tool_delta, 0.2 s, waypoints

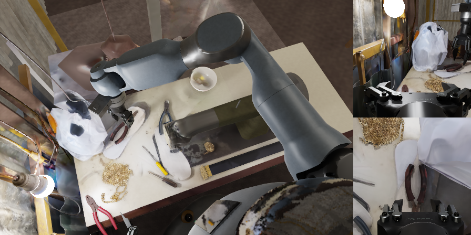R -207 895 365, -3 100 -6, -86 0 51, 57. L -218 827 5, -55 30 78, 82 0 58, 103. Camera 939, 0 92 40, 100 0 0

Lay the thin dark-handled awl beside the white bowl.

R501501497500500500501
